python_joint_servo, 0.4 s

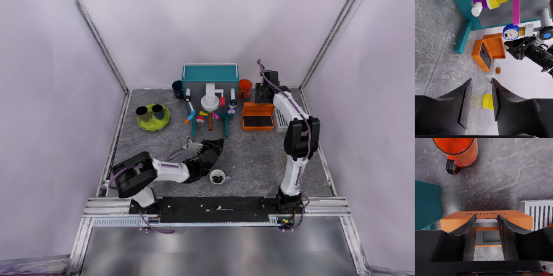R joints 6 118 102 -32 5 5, 532 -249 136, 68 0 -73, 0 -100 0, 36. L joints -64 91 35 34 -47 -90, 271 -19 131, 94 -24 -26, 17 -33 93, 32. Camera -171 29 951, 50 1 -87, 0 -100 -1
right.servo_j([0.107, 2.057, 1.782, -0.557, 0.093, 0.086])
right.gripper.move(0.036)
left.servo_j([-1.111, 1.589, 0.608, 0.596, -0.827, -1.577])
left.gripper.move(0.032)

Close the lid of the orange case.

right.servo_j([0.143, 1.721, 1.216, -0.169, 0.140, 0.088])
right.gripper.move(0.031)
